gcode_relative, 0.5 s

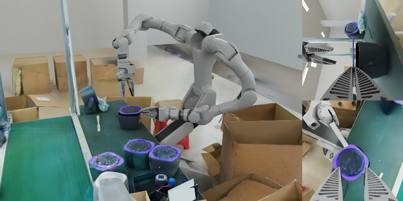R 463 -107 213, -7 16 -98, 90 43 1, 69. L 393 -34 119, 85 -53 -2, -2 1 -100, 4. Camera 944 1695 858, -31 -89 -34, -94 33 0

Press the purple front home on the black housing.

T1 G91 G1 X1.0 Y-0.9 Z-23.7 A0.1 B-0.1 C-1.0 S70.0
T2 G91 G1 X-3.4 Y13.9 Z1.3 A0.7 B1.5 C-5.2 S0.0
